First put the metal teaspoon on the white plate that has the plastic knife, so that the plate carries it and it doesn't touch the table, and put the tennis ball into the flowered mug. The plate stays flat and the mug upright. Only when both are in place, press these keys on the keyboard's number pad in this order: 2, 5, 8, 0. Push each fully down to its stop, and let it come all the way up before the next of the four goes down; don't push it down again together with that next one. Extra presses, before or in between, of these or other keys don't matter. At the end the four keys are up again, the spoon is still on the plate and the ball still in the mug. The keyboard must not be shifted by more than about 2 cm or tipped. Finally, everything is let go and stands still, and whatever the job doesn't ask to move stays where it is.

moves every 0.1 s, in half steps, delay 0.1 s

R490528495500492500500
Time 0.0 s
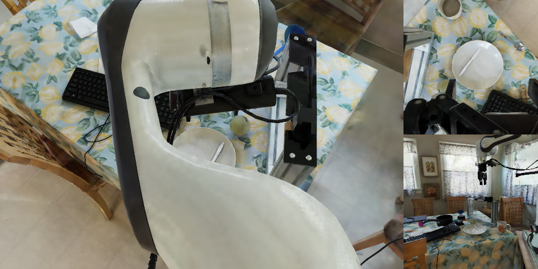C563 R502633325502600492401501487083e509567210

R478554494501484502500
R468580491503474501500
R464592491503470503500
R463594487505468502500
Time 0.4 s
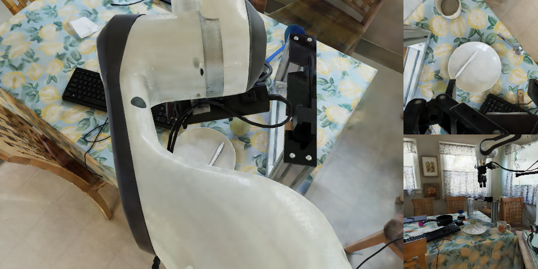C563 R499640324502600492402501481083e509567210

R463592487505468502493
R464590484505468502493
R464588484506468504494
R474564489505476502500
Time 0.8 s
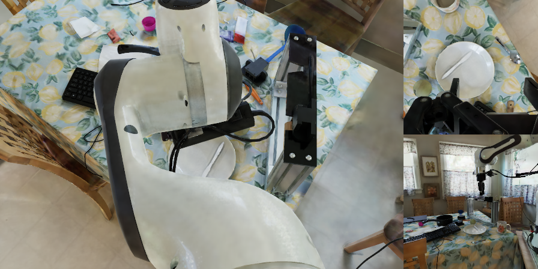C563 R493655323503600492406500466076e509567210

R474564489506476504491
R470568490506474504491
R466580490506470504491
R471564492503476503500
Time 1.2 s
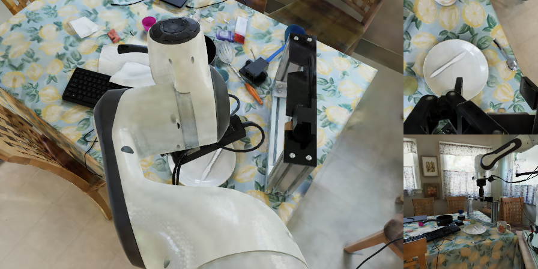C563 R489665321503600494411500455067e509567211

R469568493503476503491
R468572495503474503491
R464582495506470504493
R471566497503476503500
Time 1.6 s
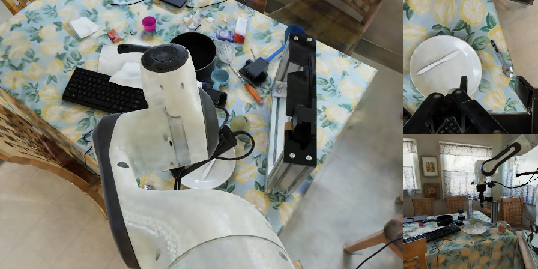C563 R485676319503600495416500445058e509567213

R470570495503476503491
R468572495504474505491
R464582495504472505493
R470566495504478505500
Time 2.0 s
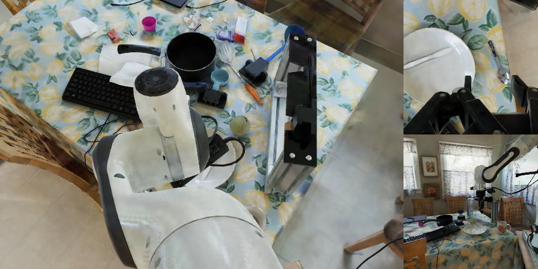C563 R481687318503600496424500435048e507567217

R468570495502478506491
R466574496502476506491
R462582496502472506491
R468568495501478504500
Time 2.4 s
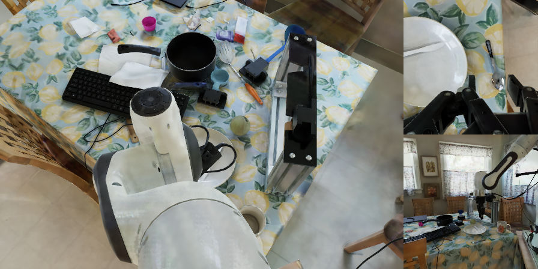C563 R477697316502600497432500427039e505567222

R466572496503476503494
R467576498504474505494
R464584497504472505500
R471568497502478506500
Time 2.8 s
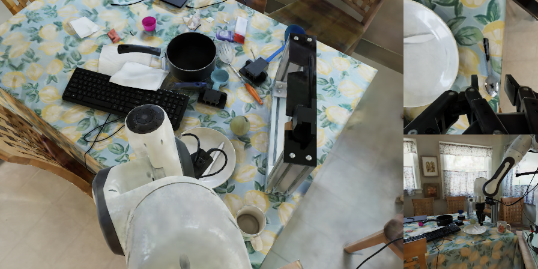C563 R473708315502600498441500419033e502568230

R476572499501480504500
R477568502501484504500
R479568502503484503500
R481564501503486503500
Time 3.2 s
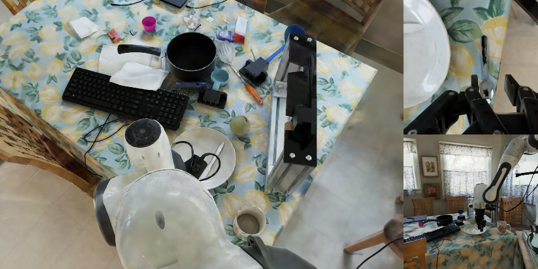C563 R470719314502600499449500414033e497571237

R486548501503490503500
R489538504501494504500
R491530506
R492524507
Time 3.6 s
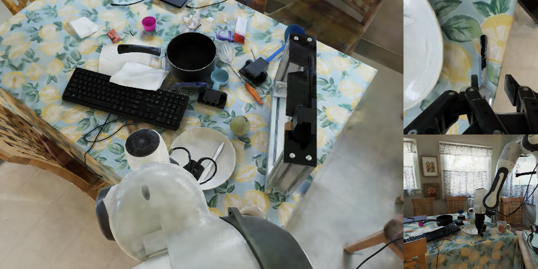C563 R468726313501600499452499412033e494573244

R493522509
R493522509
R492522512
R492522512
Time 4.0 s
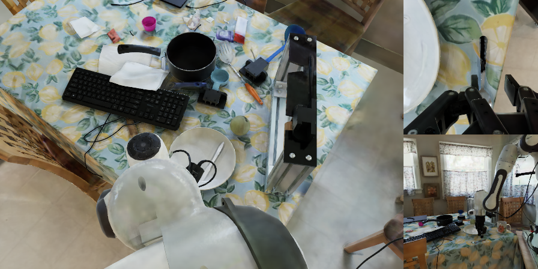C563 R468730313501600498453499412033e493574247

R492518512
R492512514
R494506513
R494502513
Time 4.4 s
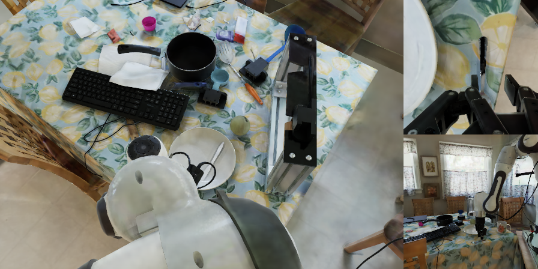C563 R468732312501600498453499412033e492576249

R494500513
R494500513
R495500510
R498502507
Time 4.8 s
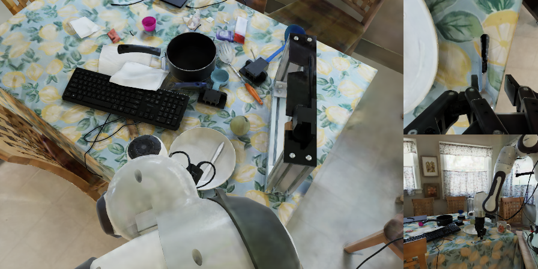C563 R467732313500600499453499412033e492576249

R500502504
hold
hold
hold
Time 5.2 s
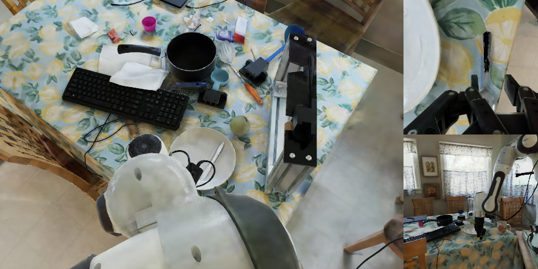C563 R467732314500600500453500412033e491576250

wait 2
R502510499500500500491
R502520499500500500491
R502528499500500500493
R504530499
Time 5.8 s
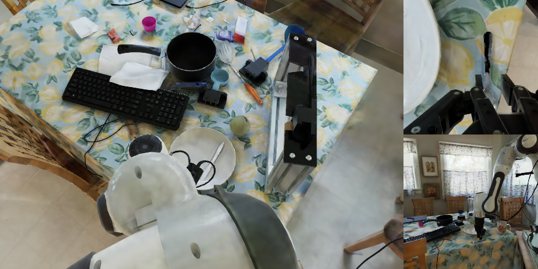C563 R467734314500600500453500412024e491577251

R502530499
R501526502
R501518502
R501518502
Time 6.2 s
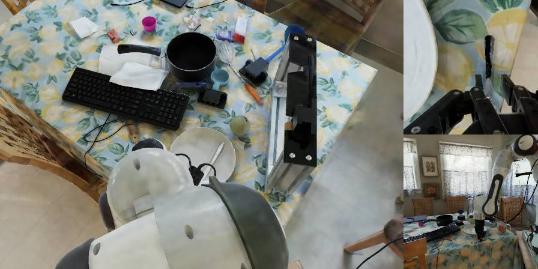C563 R468738314500600500453500412024e490579254

R501518502
R501514502
R501510502
R499504503
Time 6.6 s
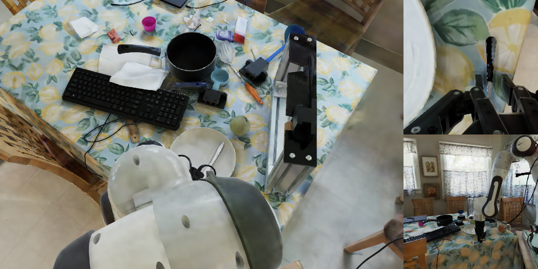C563 R468740314500600499453500412024e489580256

hold
hold
hold
hold
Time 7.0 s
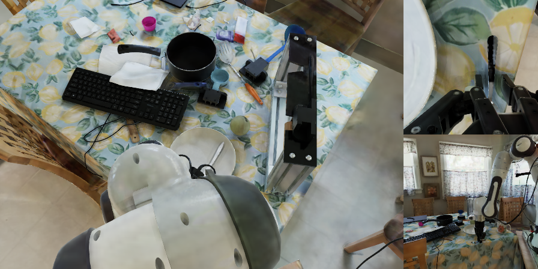C563 R468740314500600500453500412024e489580256

hold
R501500497500500500476
R501500497500500500476
R501500497500500500478
R501500497500500500487
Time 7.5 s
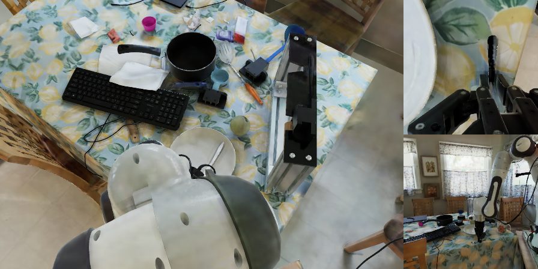C563 R468740314500600500453500412010e489580256

R501500497500500500493
R501500497500500500493
R501500497500500500493
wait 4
R503478501500504500493
R506456504500506500493
R514440514500522500493
R521428522499538498493
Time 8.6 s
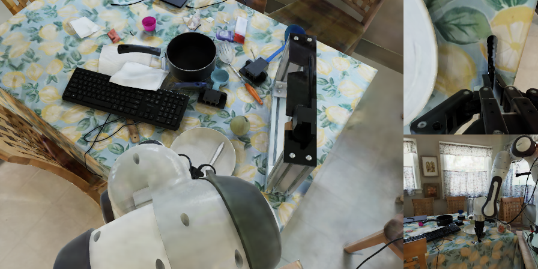C563 R468740315500600500453500412007e489580256

R531426529497552499493
R533432534497558499493
R533442541497560499493
R534452543497560499493
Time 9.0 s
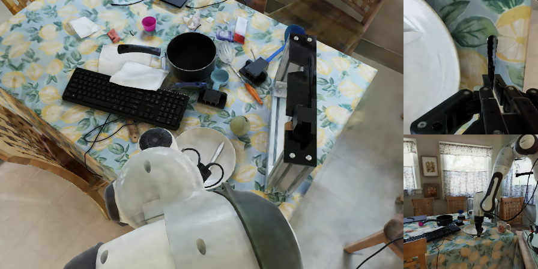C563 R473732320499600501434500425007e493577251

R534460547496560500493
R534466547496560500493
R535468551496560500493
R535472551496562500493
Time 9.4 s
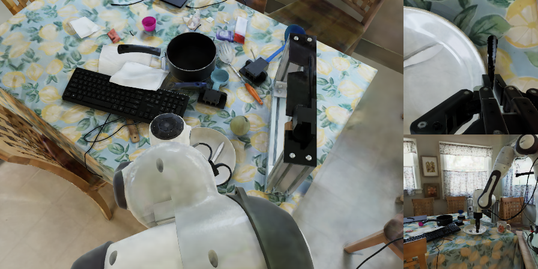C563 R478728326499600501418500443007e494576250

R536476553495562498493
R536482554495562498493
R537492556495562498493
R538500558495562498493
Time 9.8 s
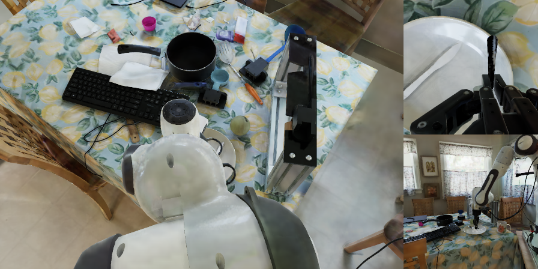C563 R485724334499600502404500472007e495576251

R535514557495560498493
R535526555495560498493
R527540547495558498493
R522546539493554498493
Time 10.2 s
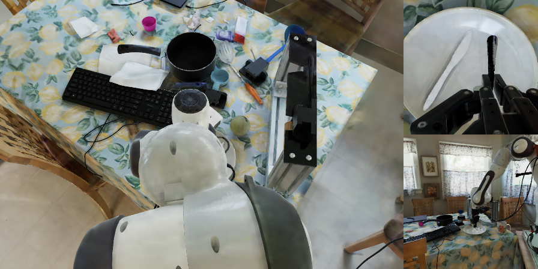C563 R490725341499600502400499499007e494579256

R514544531495546498493
R508538525497532497493
R504530522497522499493
R501524519499516498493
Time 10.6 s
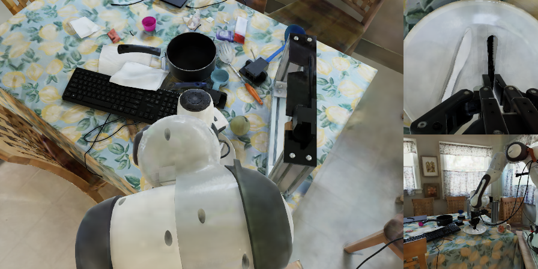C563 R493732343499600500402499518007e492583262

R501520519499512498493
R500518517501510497493
R498518516502510499493
R498518516500510500493
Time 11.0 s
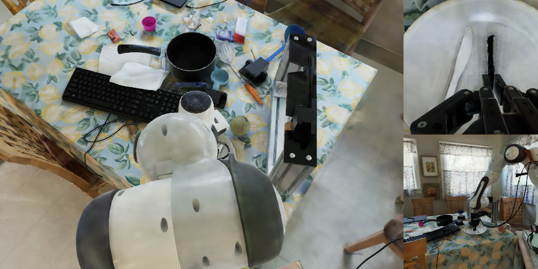C563 R493735344500600499402500522007e491585264

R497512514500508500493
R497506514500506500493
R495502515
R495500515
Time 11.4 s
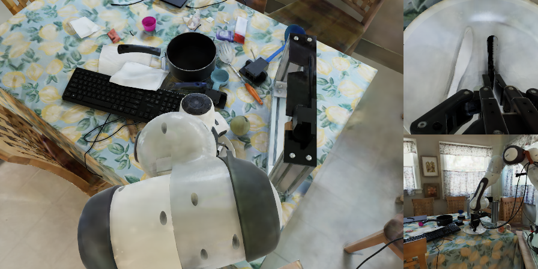C563 R494737344499600499403500523007e491587266

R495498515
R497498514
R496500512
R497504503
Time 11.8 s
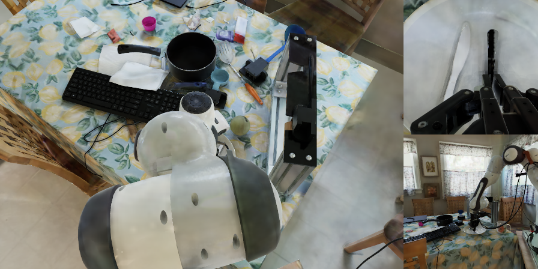C563 R493736346499600501403499524003e491587266

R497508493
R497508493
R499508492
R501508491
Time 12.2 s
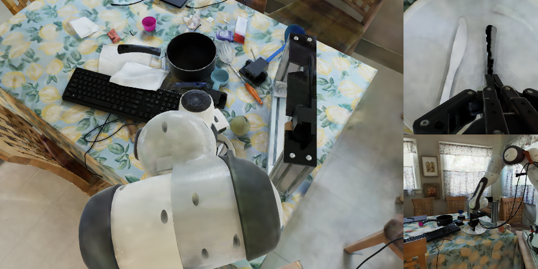C563 R493736347499600501403499525000e491587266

R501508491
R500500494497500497524
R500490496497500497524
R506470498497500497521
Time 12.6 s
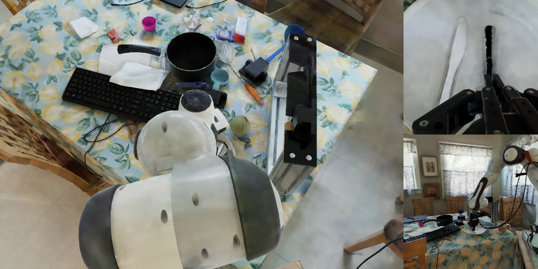C563 R493736347499600501403499526007e491587266

R511450500497498497513
R533430519497494499516
R553412535499488498512
R572416547500484500540
